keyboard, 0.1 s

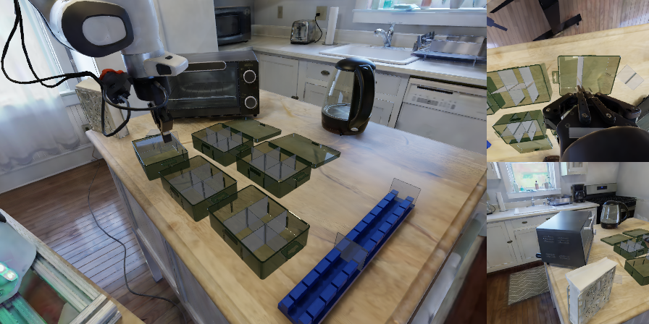R -214 300 597, 3 100 6, -53 -4 84, 2. Camera 384, -2 54 84, 100 4 0

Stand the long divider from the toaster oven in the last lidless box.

> x2
